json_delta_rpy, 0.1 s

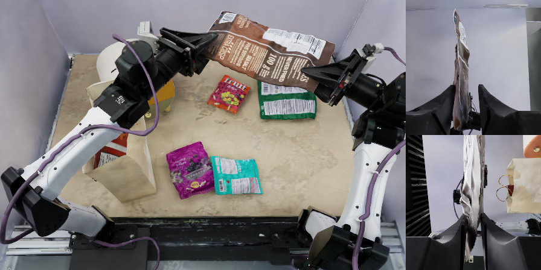R 258 -224 471, 61 79 4, 1 5 -100, 17. L 342 -17 483, 79 -62 3, 0 5 100, 30. Camera -171 0 972, 48 0 -87, -1 -100 0

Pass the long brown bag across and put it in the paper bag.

{"right": {"position": {"x": 0.5, "y": -0.1, "z": 0.2}, "grip": 0.14}, "left": {"rotation": {"roll": 0.3, "pitch": 0.0, "yaw": 0.0}, "grip": 0.18}}
